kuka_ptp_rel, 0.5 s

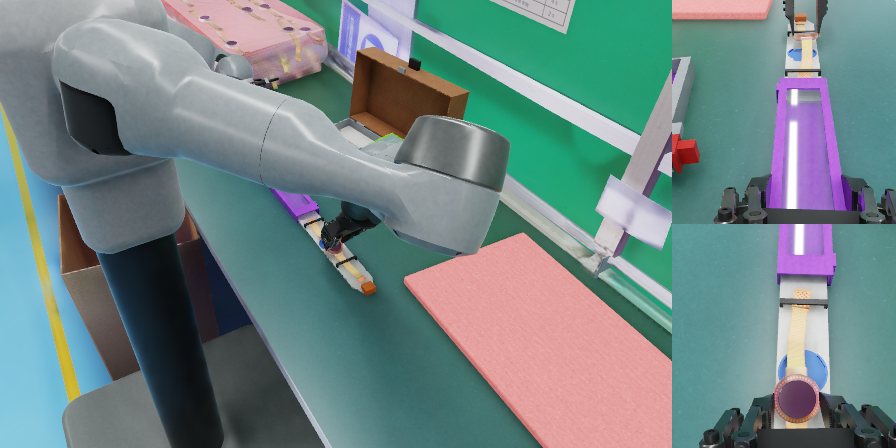R joints 20 36 -91 109 43 -23 -25, 344 -67 30, -1 48 -88, 100 6 3, 37. L joints 36 -26 29 -79 -31 -21 57, 349 211 15, 1 -84 -54, -100 0 0, 56. Camera -64 -776 793, 38 65 -66, 87 -50 0

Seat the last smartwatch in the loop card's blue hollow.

R: PTP_REL {A1 2.77, A2 12.00, A3 0.53, A4 0.06, A5 5.99, A6 -18.65, A7 3.75}
R: GRIP(26.6)
L: GRIP(40.7)
